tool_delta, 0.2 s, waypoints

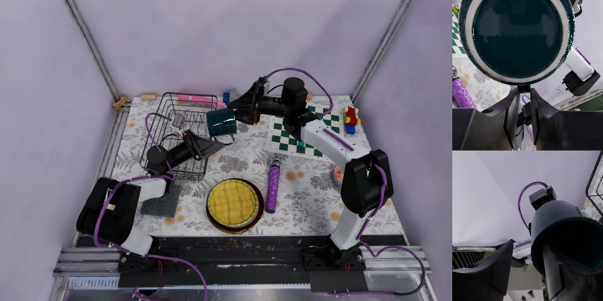R 15 573 551, -98 2 21, 3 100 1, 40. L -23 653 476, 87 -24 44, 1 -87 -50, 13. Camera 917, 0 82 57, 100 0 0

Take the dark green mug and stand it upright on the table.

R502503501499502502460 L499499499501500499487
